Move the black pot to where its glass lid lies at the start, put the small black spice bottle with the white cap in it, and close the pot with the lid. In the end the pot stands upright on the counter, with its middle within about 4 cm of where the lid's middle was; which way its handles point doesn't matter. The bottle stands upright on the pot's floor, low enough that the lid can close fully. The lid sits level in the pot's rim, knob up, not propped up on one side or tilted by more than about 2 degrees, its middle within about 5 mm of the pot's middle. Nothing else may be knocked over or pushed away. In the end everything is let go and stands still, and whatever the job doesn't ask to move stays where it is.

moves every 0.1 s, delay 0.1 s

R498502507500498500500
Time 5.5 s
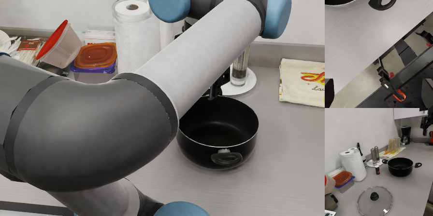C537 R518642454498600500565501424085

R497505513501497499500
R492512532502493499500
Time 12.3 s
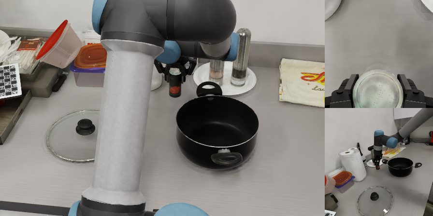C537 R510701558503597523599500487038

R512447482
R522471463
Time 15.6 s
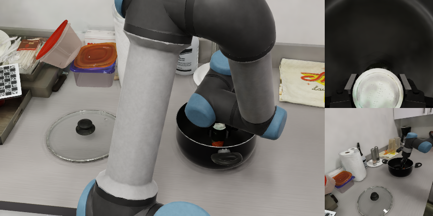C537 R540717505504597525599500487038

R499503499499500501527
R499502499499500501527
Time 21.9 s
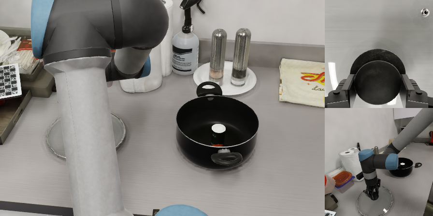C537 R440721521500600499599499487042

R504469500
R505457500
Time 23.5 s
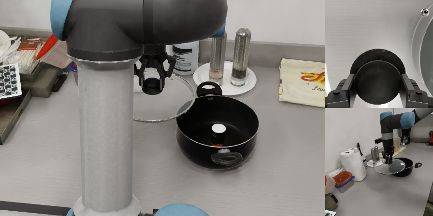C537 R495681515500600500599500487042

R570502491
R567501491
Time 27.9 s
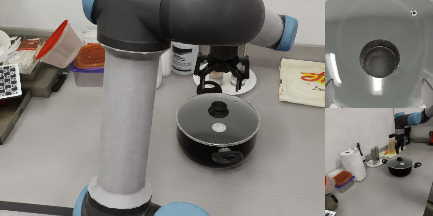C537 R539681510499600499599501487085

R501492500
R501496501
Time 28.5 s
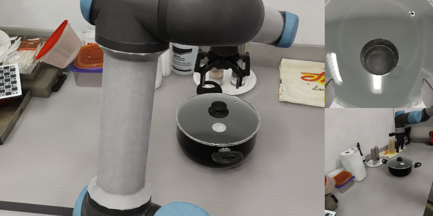C537 R539679510500600500599500487085

hold
hold
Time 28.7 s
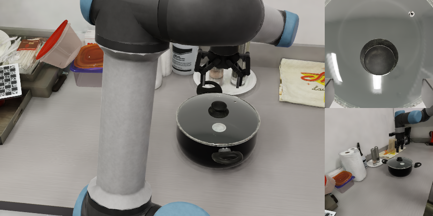C537 R539679510500600500599500487085

hold
R501501493
R501503486500498499500
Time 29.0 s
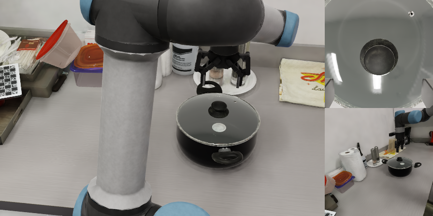C537 R539678510500600500599500487085

R503507467500495499500
R505510454500493500500
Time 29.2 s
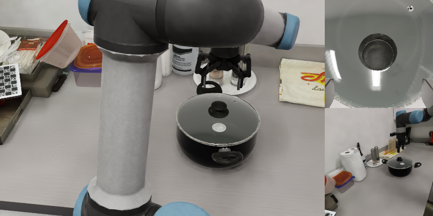C537 R539679507500600500599500489085

R507513437500492500500
R507515430500491500500
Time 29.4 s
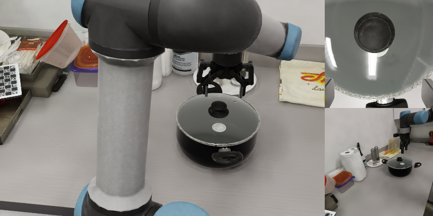C537 R540680500500600500600500492085

R507516430500490500500
R507515437500491500500
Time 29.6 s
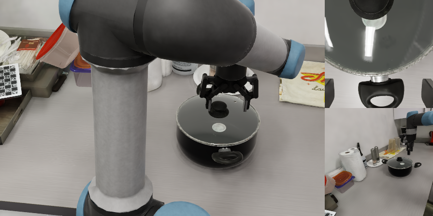C537 R541684485500600500600500499085

R505519450500493500500
R504525457500495500500
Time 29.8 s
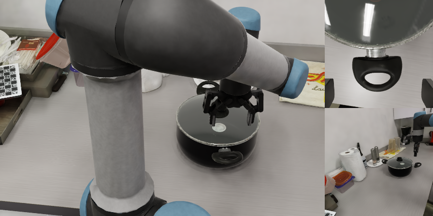C537 R543686474500600500600500504085

R502525474500497500500
R501520485
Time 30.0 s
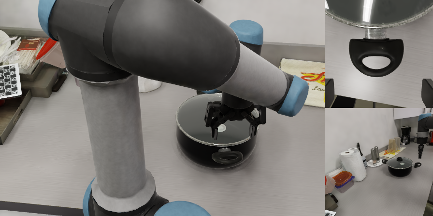C537 R543691467500600500600500507085

R500510496
R500506497
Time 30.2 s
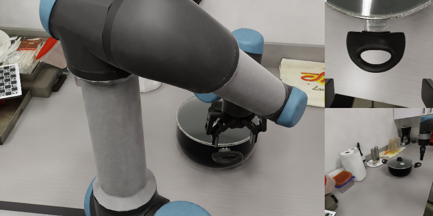C537 R543693465500600500600500508085

R499502499
R499502499
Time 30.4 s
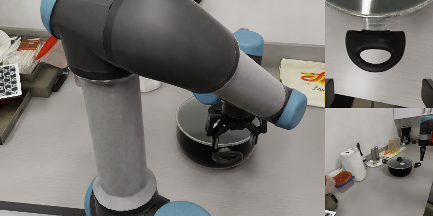C537 R543694465500600500600500508085

R499502499
R500502499
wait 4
R499506500
R499512499
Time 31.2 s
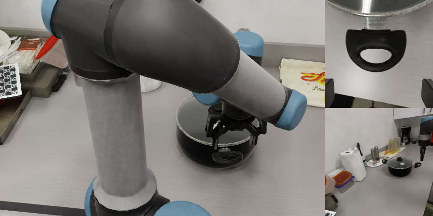C537 R543694465500600500600500508085

R499527498500501500500
R499537498
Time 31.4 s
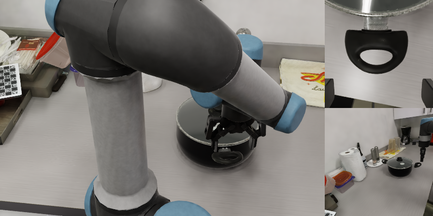C537 R543696465500600500600500508085

R499540499
R499535501
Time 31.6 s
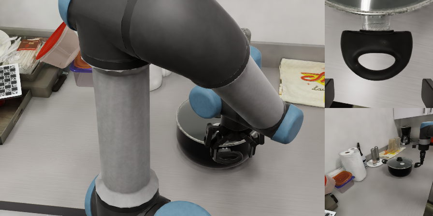C537 R543704464500600500600500507085

R499525507
R498518512
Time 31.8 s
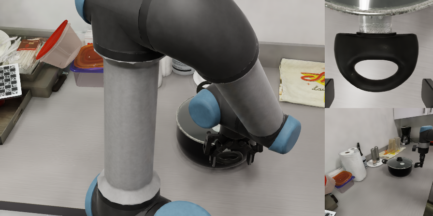C537 R543710464500600500600500507085

R498509515
R499505515
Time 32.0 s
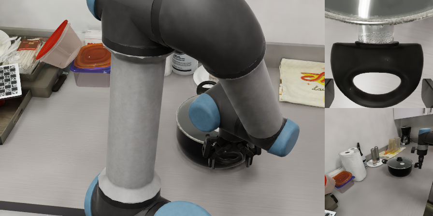C537 R543713467500600500600500507085

R500501511
R500500506
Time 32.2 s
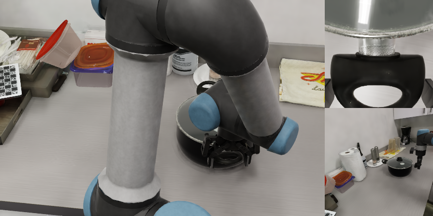C537 R542714469500600500600500507085

R500499502
hold
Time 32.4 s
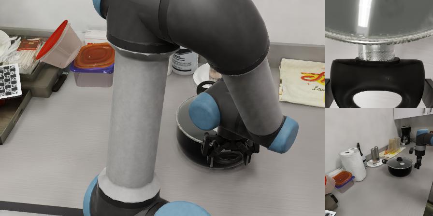C537 R542714469500600500600500507085

R500499502500501500460
R500499502500501500460
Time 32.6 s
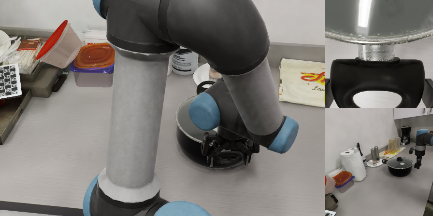C537 R542714469500600500600500507084

R500499501500501500460
R500500500500500500460
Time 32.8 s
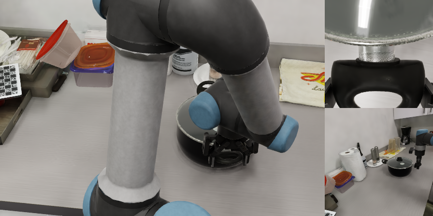C537 R542714470500600500600500506077

R501500500500500500460
R501500500500500500460
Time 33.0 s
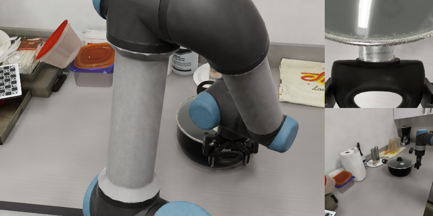C537 R542714470500600500600500506077

R498498500
R495496501
R487496502
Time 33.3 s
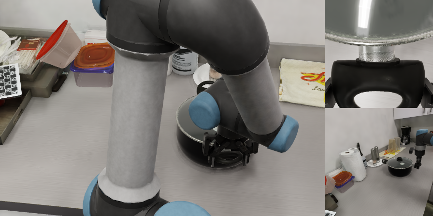C537 R542714470500600500600500506076

R480497503
R470498504
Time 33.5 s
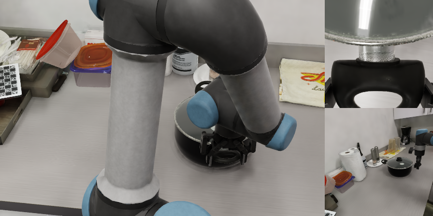C537 R540713470500600499600500506076

R463498504
R457498504
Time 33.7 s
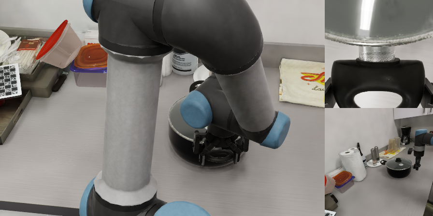C537 R534713471500600499600500506076

R455498505
R453499505
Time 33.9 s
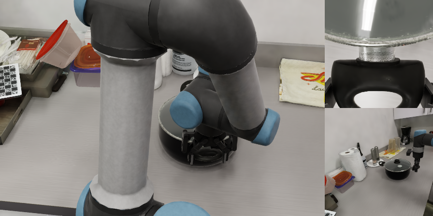C537 R527713472500600499600500506076

R453499505
R453499505
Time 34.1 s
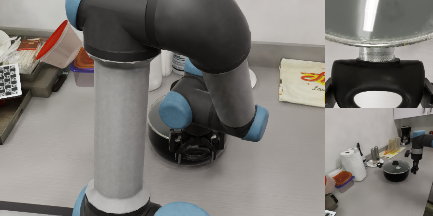C537 R519713473500600499600500506076

R453498505
R453499506
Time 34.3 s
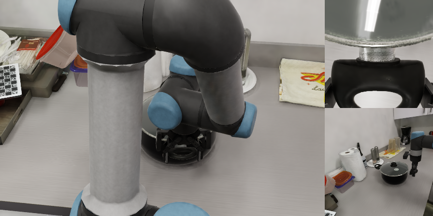C537 R510713473500600499600500506076

R453499505
R454500506
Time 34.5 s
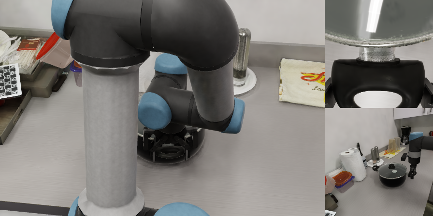C537 R502713474500600499600500506076

R454499506
R454499506
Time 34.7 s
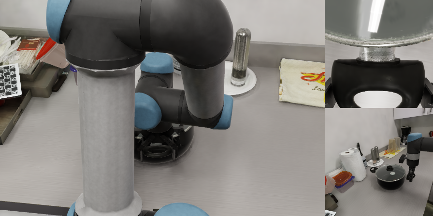C537 R494713475500600499600500506076

R454499505
R453499505
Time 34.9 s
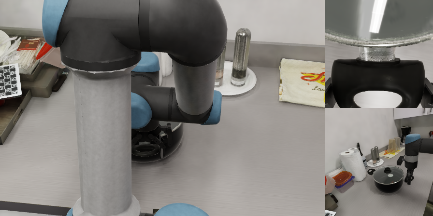C537 R486713476500600499600500506076

R453500506
R453500506
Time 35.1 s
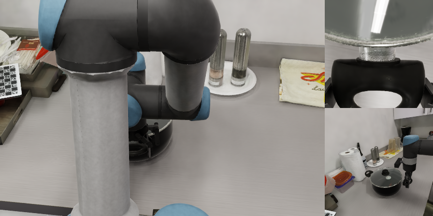C537 R477713477500600499600500506076

R453500506
R453499505
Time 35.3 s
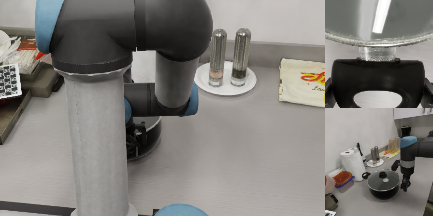C537 R469713478500600500600500506076

R453499506
R456499505
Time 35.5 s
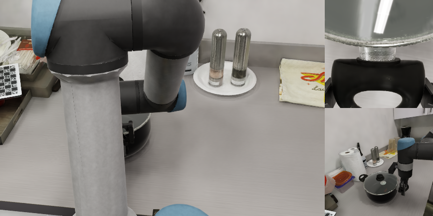C537 R461713479500600500600500506077

R459500505
R466501504
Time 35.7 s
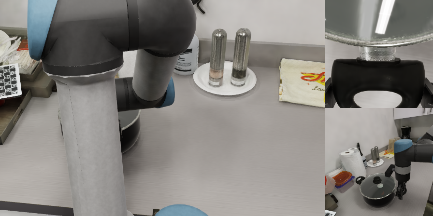C537 R453713480500600500600500506077

R471502504
R480501503
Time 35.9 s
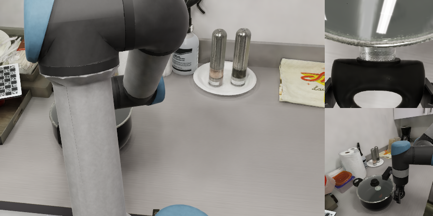C537 R447713480500600500600500506077

R486501502
R493500501
